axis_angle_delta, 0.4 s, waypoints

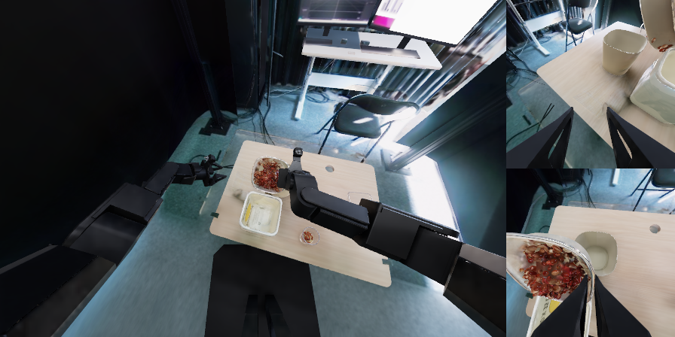R 496 -99 247, 59 2 -81, -10 -99 -9, 9. L 567 181 156, 35 -74 -57, -90 -43 0, 51. Base. Camera 219 27 775, 51 1 -86, 0 -100 -2

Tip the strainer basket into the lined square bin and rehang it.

right position: 0.0 0.0 0.8; rotation: -0.23 -0.97 -0.07 8.3; gripper: 0.0
left position: 0.0 0.0 -0.1; rotation: 0.52 -0.11 -0.85 0.7; gripper: 5.1
base: 0.0 0.0 0.0
